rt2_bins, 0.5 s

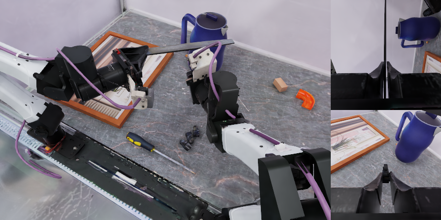R 300 -36 184, 68 72 -15, 73 -66 18, 16. L 222 76 299, 89 -46 0, 0 1 -100, 5. Camera -205 -227 716, 54 31 -78, 50 -87 0

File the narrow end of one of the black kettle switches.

0 133 128 144 163 116 121 255 127 127 129 128 128 128 255
